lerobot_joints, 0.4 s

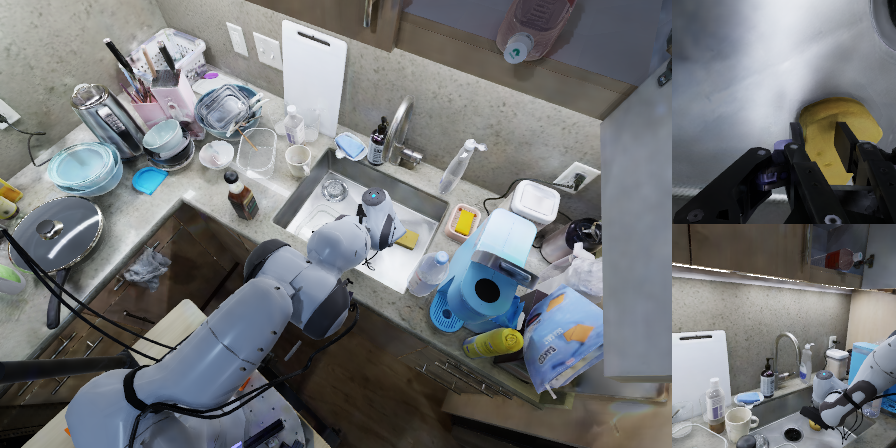R joints -1 79 2 -63 -31 154 89, 771 -16 -115, 25 -22 -94, 87 47 12, 30. Camera 247 -162 971, 35 29 -89, 64 -77 1
{"j1.pos": -1.1, "j2.pos": 79.3, "j3.pos": 2.4, "j4.pos": -62.5, "j5.pos": -31.1, "j6.pos": 153.5, "j7.pos": 89.1, "grip.pos": 34}

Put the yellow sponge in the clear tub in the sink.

{"j1.pos": 8.9, "j2.pos": 81.6, "j3.pos": -9.6, "j4.pos": -60.6, "j5.pos": -37.1, "j6.pos": 156.0, "j7.pos": 100.5, "grip.pos": 99}
